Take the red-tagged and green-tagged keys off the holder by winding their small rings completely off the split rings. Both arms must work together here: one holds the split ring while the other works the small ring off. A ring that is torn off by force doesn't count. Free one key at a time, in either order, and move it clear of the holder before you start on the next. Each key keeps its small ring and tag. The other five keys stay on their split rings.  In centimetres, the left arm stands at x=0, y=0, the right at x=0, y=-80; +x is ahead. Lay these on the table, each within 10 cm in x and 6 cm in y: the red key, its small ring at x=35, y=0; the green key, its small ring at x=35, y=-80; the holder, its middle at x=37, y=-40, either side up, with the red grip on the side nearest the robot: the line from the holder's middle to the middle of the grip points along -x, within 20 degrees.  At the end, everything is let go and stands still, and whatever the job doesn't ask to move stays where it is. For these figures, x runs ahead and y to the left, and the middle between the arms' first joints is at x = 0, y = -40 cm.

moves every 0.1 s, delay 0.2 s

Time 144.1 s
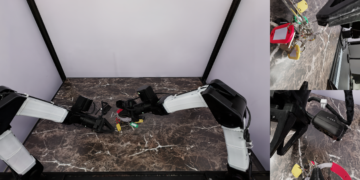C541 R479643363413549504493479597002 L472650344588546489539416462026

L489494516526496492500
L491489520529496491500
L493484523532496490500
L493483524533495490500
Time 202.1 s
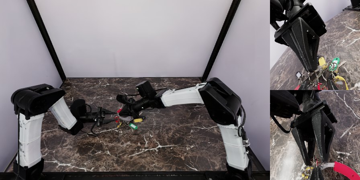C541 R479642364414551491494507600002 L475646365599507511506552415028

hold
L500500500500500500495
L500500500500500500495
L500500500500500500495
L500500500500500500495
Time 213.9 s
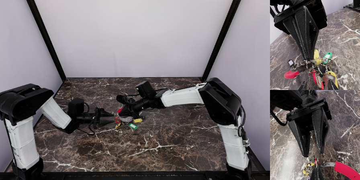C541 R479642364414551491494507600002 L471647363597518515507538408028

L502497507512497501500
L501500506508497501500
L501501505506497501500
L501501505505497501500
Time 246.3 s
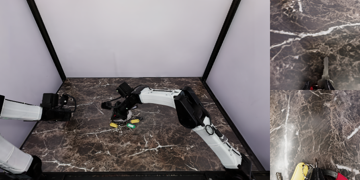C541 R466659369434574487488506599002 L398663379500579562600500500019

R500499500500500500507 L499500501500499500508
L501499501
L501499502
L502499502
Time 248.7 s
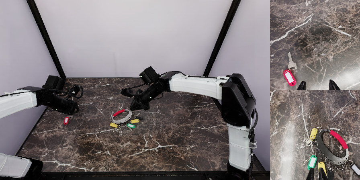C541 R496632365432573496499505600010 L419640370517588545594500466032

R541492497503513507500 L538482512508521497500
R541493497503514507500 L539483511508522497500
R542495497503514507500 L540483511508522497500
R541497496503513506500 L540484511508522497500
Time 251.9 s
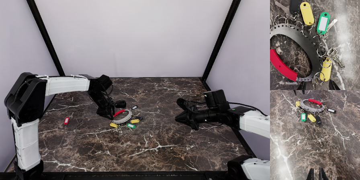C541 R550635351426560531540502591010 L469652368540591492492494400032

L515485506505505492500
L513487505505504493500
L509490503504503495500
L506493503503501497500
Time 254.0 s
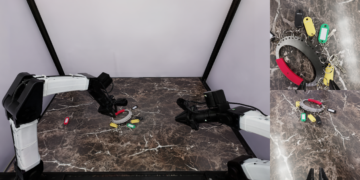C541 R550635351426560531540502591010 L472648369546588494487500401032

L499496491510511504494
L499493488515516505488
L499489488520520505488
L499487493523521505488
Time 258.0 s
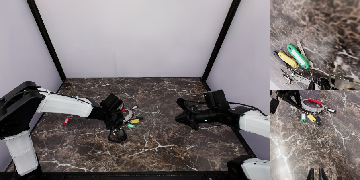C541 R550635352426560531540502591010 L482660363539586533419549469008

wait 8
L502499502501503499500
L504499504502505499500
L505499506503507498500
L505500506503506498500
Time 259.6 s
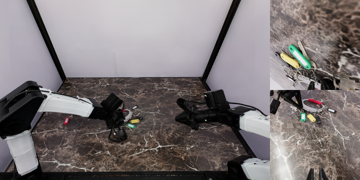C541 R550635352426560531540502591010 L483660364540585534417549474008

L502499502500502498500
L502500502
L502499501
L501499502
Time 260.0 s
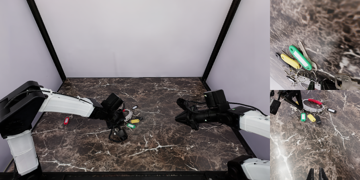C541 R550635352426560531540502591010 L484660365540585534417549475008

hold
hold
hold
hold
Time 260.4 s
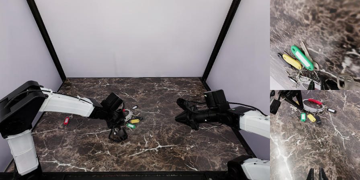C541 R550635352426560531540502591010 L484659365542584533417551476008

hold
L499502500
L498503500
L499505501
L500507502
L500507501
L499506501
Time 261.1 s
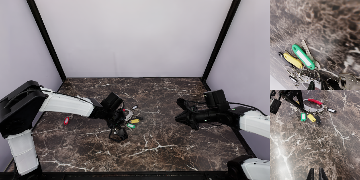C541 R550635352426560531540502591010 L485660365542584534418551476008

L499504500
L498504499
L498504499
L498504499
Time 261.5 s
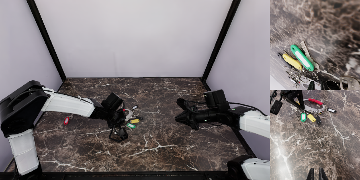C541 R550635352426560531540502591010 L485660366543584534418552476008

L498504499
L498503499
L498503499
L497502499
L497502499
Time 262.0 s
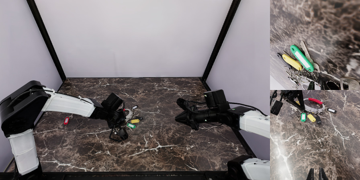C541 R550635352426560531540502591010 L485661366543584534418552476008

L497502499
L498502499
L498502499
L498502499
L498501499
L498501499
L498502499
L498502499
L498502499498496499500
L498502500496493498500
L499503500494490497500
L499503500493487496500
L500503500494489496500
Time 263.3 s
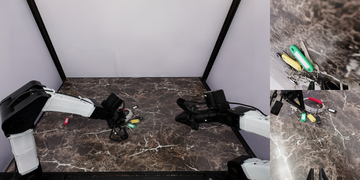C541 R550635352426560531540502591010 L485661366543584534418552474008

L500502500496492497500
L500501500497495498500
L500501500498496499500
L500501500498497499500
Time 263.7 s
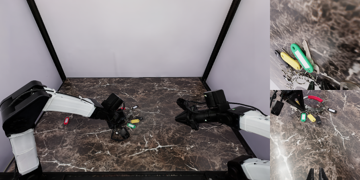C541 R550635352426560531540502591010 L485661366542584534422553466008

L500501500498497499500
hold
hold
hold
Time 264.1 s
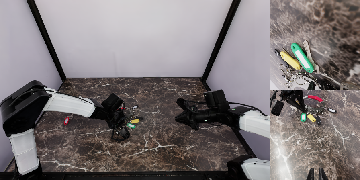C541 R550635352426560531540502591010 L485661366542584534423553464008

hold
hold
hold
hold
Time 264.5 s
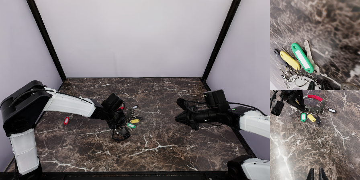C541 R550635352426560531540502591010 L485662366542584533424553463008

L501499500
L502498501
L502498501
L502499500
L501498500
L501498500
L502499500
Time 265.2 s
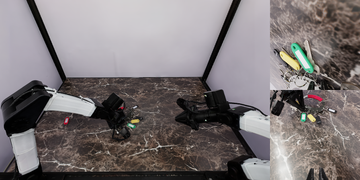C541 R550635352426560531540502591010 L485662366542585533423552462008

hold
L501499500
L501498500
L501498500
L501499500
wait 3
L501499500501500499495
L501499500501500499495
L501499500501500500495
hold
hold
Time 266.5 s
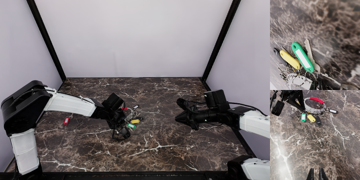C541 R550635352426560531540502591010 L485662366542585533424552463003

hold
L500499501501500500508
hold
hold
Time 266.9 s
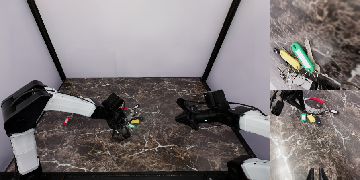C541 R550635352426560531540502591010 L485662366542585533424552463003

hold
hold
hold
L499499501500500500490
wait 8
L501497499493497500498
L502494500486493501498
L503492500480490502498
L504492500475488501498
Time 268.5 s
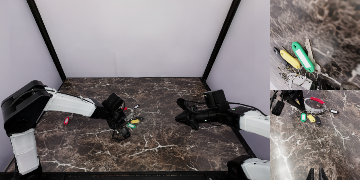C541 R550635352426560531540502591010 L485661366541585533424552462002

L501497496471487502498
L499500492469486503498
L499499490468486503498
L499498489468486503498
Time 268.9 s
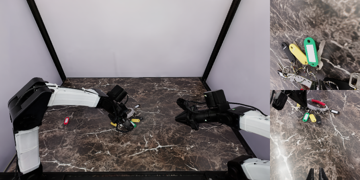C541 R550635352426560531540502591010 L487657369538590522428544447002

L499496488468486502498
L499495488468486502498
L500493487467486502498
L500491486467486502498
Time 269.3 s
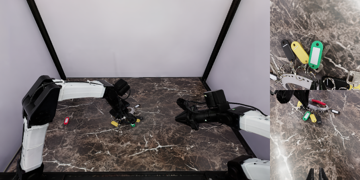C541 R550635352426560531540502591010 L487655370534594505434528430002

L500490485467486502498
L499489484466486502498
L499491484473489502498
L499494483479492501498
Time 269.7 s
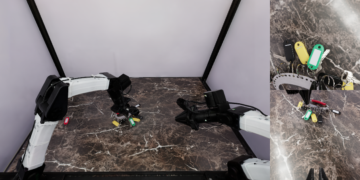C541 R550635352426560531540502591010 L488653371534593488443510418002

L498497482485495501498
L500497485489497500498
L502497489491498499498
L503497491492498498498
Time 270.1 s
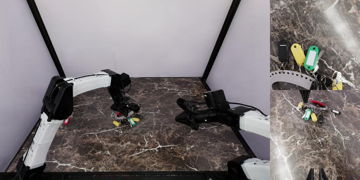C541 R550635352426560531540502591010 L487652369533592478449497414002

L503498493493498498498
L502499495495499499498
L501500498
hold
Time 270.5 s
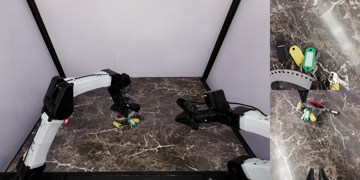C541 R550635352426560531540502591010 L488651367534590473450493414002

hold
hold
L499500502
L499500502
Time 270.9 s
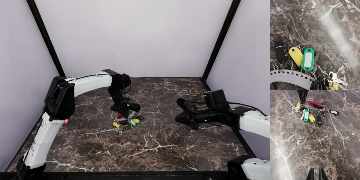C541 R550635352426560531541502591010 L488651366534590471450491414002

L499500502
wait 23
R500500500500500500521 L505496499500497495498
R500500500500500500521 L510492499499494490498
R490499505502498504514 L513488497497491485498
R479498510503495507500 L518479496497489481498
R470497513504493511500 L522471497497488478498
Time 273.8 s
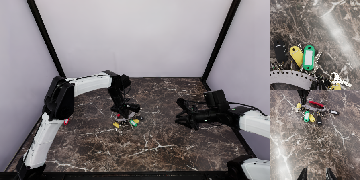C541 R550635352426560532541502591030 L488653367535589472451492413002

R464495513505491513500 L525469497497487477498
R461491512507490516500 L527471496496487476498
R460489512507489517500 L526474496494488476498
R459491511507489517500 L526474497494488475498
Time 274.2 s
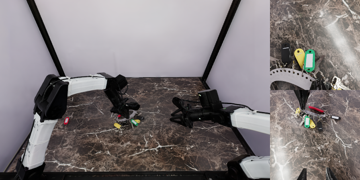C541 R543637356422555529537503593030 L490651366549583475459497409002

R458492510507489517500 L526473498494488475498
R458492509508490517500 L525473498494488475498
R458492508508491518500 L526471498494488474498
R469488506507493514500 L523471499496492478498
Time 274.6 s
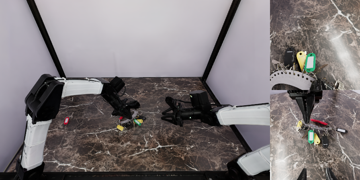C541 R533639360414544524528504596030 L494650365564574478470498405002

R472488504507494514500 L522471499497493479498
R474487504507495513500 L521471499497494480498
R473491503506495512500 L518473497497495481498
R479492501504496509500 L515474496498497484498
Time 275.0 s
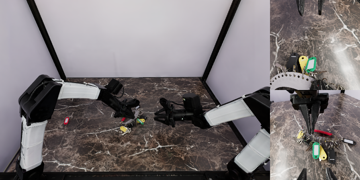C541 R524641362408533520523504597030 L499649365576562484481498402002

R481488502505496508500 L513473497499499487498
R483484504506497508500 L511474496500501489498
R482488504505496508500 L509476495500502491498
R483492502504496507500 L507478493499502492498
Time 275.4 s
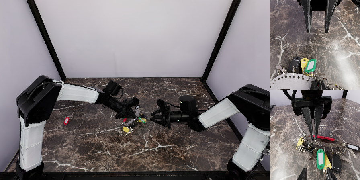C541 R520644362406529519521504598030 L500648366581557487486498401002

R484492502504497507500 L506479493499502493498
R484490502504497507500 L505481494499502493498
R483489502504497507500 L504486495500502495498
R486488503504497506500 L503495496
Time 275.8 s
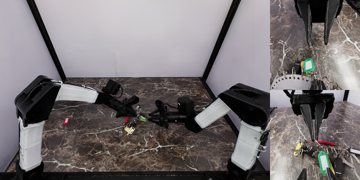C541 R517645362405526517519504598030 L501645366583554487486499401002

R489488502503498505500 L501502497
R492488501503498504500 L501505498
R493489501502498503500 L500505498
R493490500502498503500 L500504499
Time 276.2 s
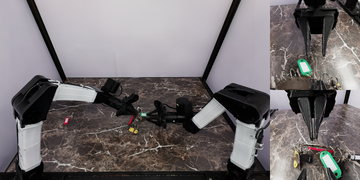C541 R515645363404523517518503598030 L502641365586550486484499401002

R493491500502498502500 L500504499
R494491500502498502500 L500504500
R496494500 L500504501
R498497500 L500504501
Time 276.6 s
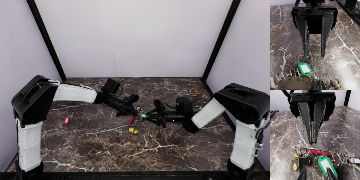C541 R514643363404521516517502598030 L502641365585550486484499401002

L499504501
L499504501
L499504501
L499503501
L499503501
L499503501
L499503501
L500503501
L499503501
L499503501
L499503501
L500503501
L500503501
L500502501
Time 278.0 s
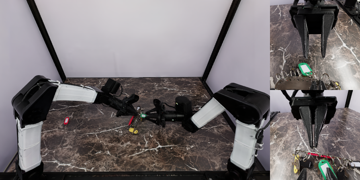C541 R514643363403520515516502599030 L502642364585550486484499401002

hold
hold
hold
hold
